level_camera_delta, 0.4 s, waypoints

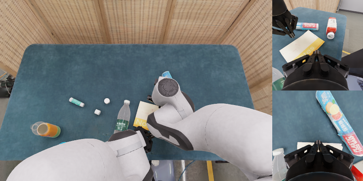R 121 810 240, 4 99 13, 97 0 -25, 1. L 77 799 66, 64 71 29, 42 0 -91, 1. Camera 857, 0 93 36, 100 0 0

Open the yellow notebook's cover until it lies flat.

R501518509501504499499 L499523515500500500499
